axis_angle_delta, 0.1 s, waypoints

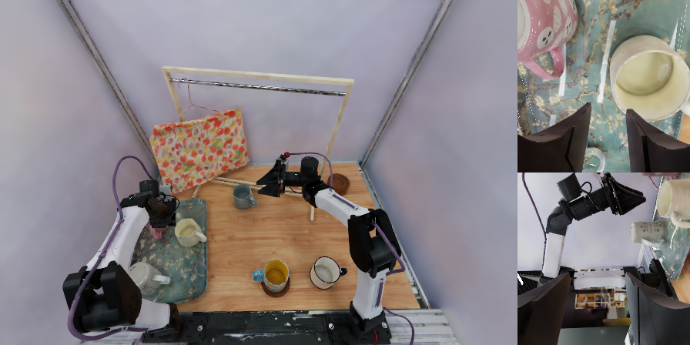R 398 5 277, 10 99 -4, 3 -4 -100, 55. L 324 368 147, 41 9 -91, 11 -99 -5, 36. Camera -55 1 873, 66 1 -75, -1 -100 -3

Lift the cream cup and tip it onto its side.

right position: -0.1 0.0 0.0; rotation: 0.14 0.63 0.77 0.5; gripper: 5.6
left position: 0.4 -0.6 -0.8; rotation: 0.41 0.90 0.16 2.3; gripper: 3.6
